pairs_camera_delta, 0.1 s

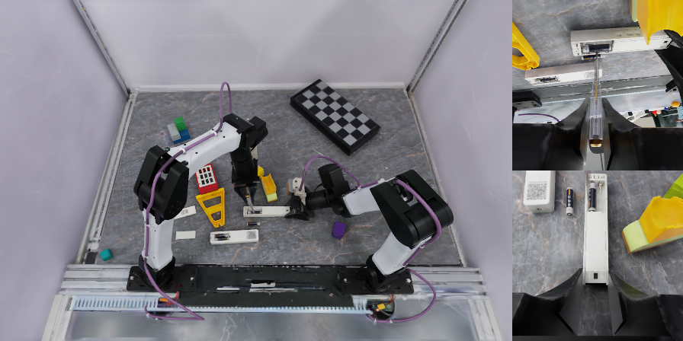R 99 129 993, -88 23 41, 1 -87 49, 29. L -19 83 924, 16 70 70, 99 -10 -13, 13. Camera 953, -3 -49 -87

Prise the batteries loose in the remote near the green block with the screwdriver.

R: position x=+0 y=+0 z=+0 rotation rx=-0.1 ry=+0.0 rz=+0.0 grip=-11 | L: position x=-2 y=+15 z=-7 rotation rx=+9.3 ry=-0.4 rz=+1.1 grip=-13
